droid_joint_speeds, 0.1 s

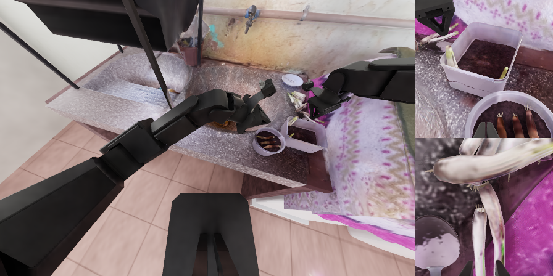R joints -92 61 116 -92 -85 -15 74, 532 -416 33, -6 -21 -98, 33 -93 18, 15. L joints 41 -11 -56 102 53 -23 -47, 441 -157 113, -1 -93 -38, -100 1 0, 1. Torso joints 60. Base. Camera 217 26 398, 50 0 -87, 0 -100 0

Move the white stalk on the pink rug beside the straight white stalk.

[0.07, 0.00, 0.00, 0.00, 0.00, -0.01, -0.07, 0.86, 0.00, 0.00, 0.00, 0.00, 0.00, 0.00, 0.00, 0.99, 0.000, 0.000, 0.000, 0.00]
